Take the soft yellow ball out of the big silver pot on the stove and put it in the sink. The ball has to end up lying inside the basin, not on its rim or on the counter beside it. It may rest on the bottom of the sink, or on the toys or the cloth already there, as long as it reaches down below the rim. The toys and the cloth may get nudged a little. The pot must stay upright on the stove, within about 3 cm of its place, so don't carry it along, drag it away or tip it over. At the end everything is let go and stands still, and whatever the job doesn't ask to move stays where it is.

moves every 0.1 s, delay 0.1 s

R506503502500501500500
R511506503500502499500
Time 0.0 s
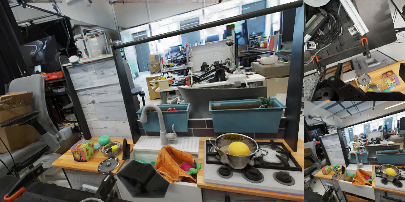C517 R401479320484598491421493561089e381406210

R522511507501504498500
R533516509501506497500
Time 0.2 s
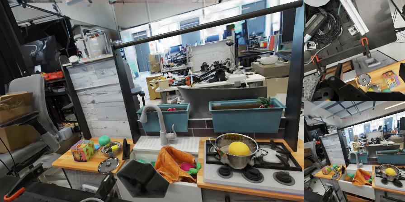C517 R402480321485599492421493562089e381406210

R546522513501508497500
R555527515500509496500
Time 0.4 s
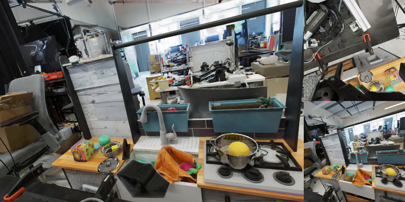C517 R408483322486599494424493564089e381405212

R566533518500511495500
R574537521500511495500
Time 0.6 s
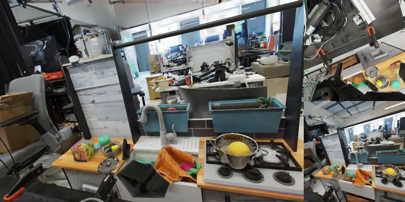C517 R416487325489599496427495569089e381403216

R580541522500512495500
R582542523500512495500
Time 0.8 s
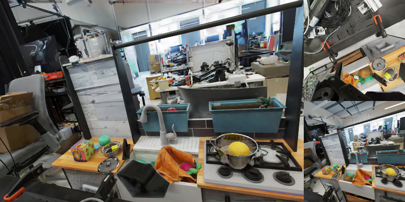C517 R427492328492600498432496573089e383400223

R584543524500513495500
R584542525500513495500
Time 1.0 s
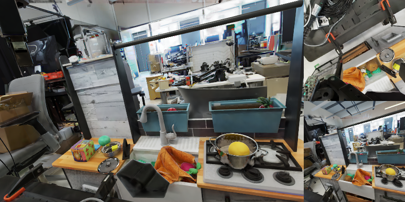C517 R439499331494600499437497578089e386397231

R585541527500513495500
R586541528499514494500
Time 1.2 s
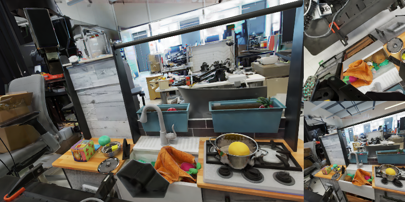C517 R451505334497600501442498582089e392394240

R586542529499514494500
R587543529499515494500
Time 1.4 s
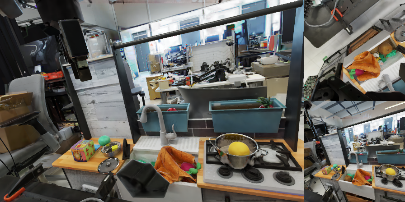C517 R462511337501600501448499585089e398393249

R587544529500515494500
R588544529500515494500
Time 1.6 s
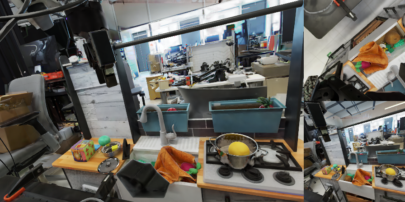C517 R474517341504600502454500589089e406394258

R589545529500515494500
R589545530500515494500
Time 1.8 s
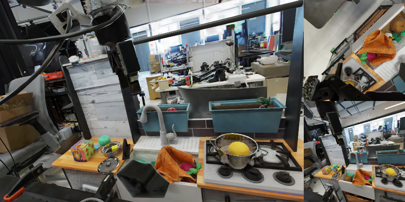C517 R486523344507600502461501592089e414396267

R589546530501515494500
R589547530501515494500
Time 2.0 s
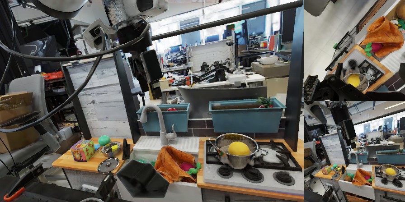C517 R498529348510600502468501595089e423400274

R588549529501514493500
R588551529501514493500
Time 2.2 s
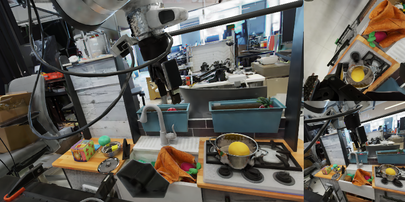C517 R509536351513599502475501597089e430406282

R587554529501514493500
R586556530501515493500
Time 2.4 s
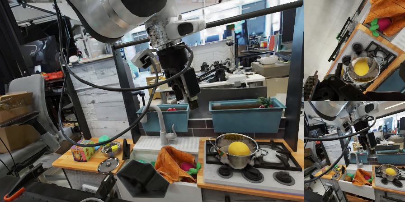C517 R520543354516599502482501598089e437413288

R580557529501514493500
R575557528501513493500
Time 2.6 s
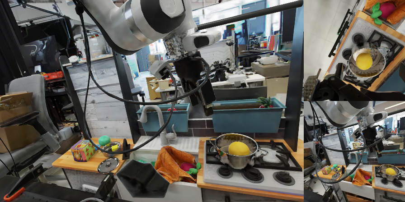C517 R531551357519598501489501599089e443421294

R564553526501511494500
R555549524502509495500
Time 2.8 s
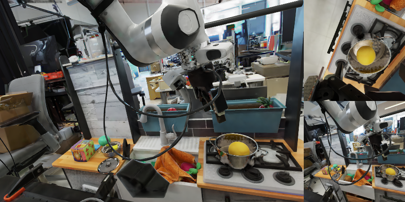C517 R539559360521598499495502600089e448431299

R544540521502506496500
R536533517502504497500
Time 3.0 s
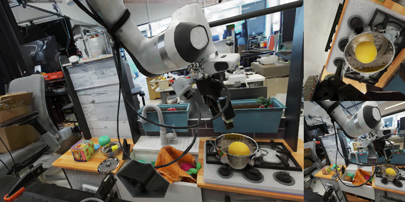C517 R545566362523597499498502600089e452439302

R528522513502502498500
R521514510
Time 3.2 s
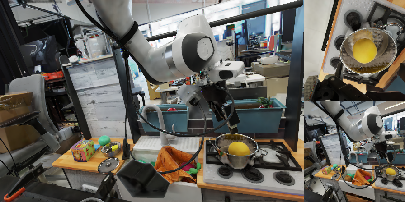C517 R548570364524597499498501600089e454444304

R515507508
R511502506
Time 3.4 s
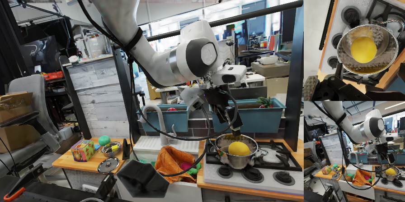C517 R550572365525597499498501600089e455447304

R508500505
R506499503
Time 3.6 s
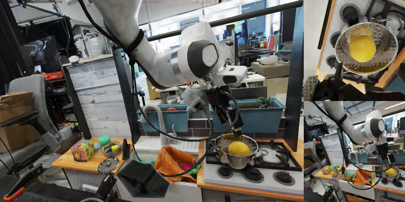C517 R551572365525597500498501600089e455448304

R505499502
R504500501
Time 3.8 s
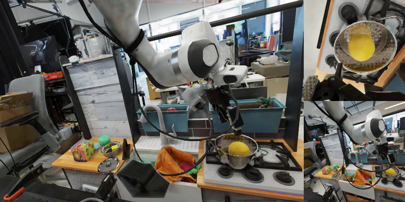C517 R552572366525597500499500600089e455448304

R502501500
hold
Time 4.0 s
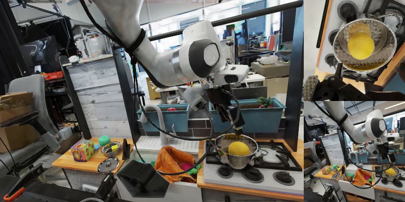C517 R552572366525597500500500600089e456449304

hold
hold
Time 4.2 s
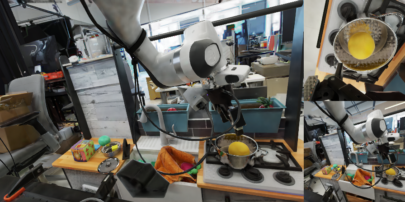C517 R552572366525597500500500600089e456449304

hold
hold
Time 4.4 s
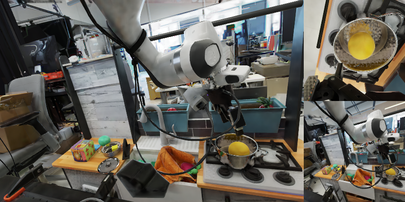C517 R552572366525597500500500600089e456449304

R500507500500500501485
R501514498500500501485
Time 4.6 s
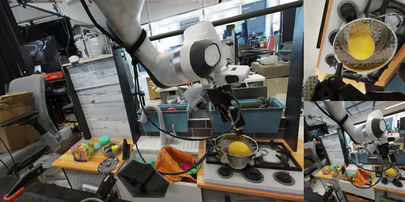C517 R552572366525597500500500600086e456449304

R502522497500500500488
R504529496
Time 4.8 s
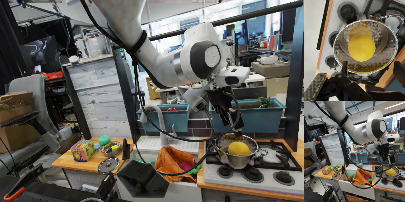C517 R552574365524597500500500600074e456451305

R507534497
R510536500
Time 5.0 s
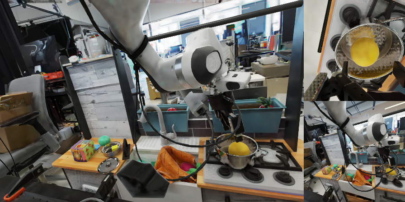C517 R552579364523597498501502600074e457454305

R512534502
R514532504
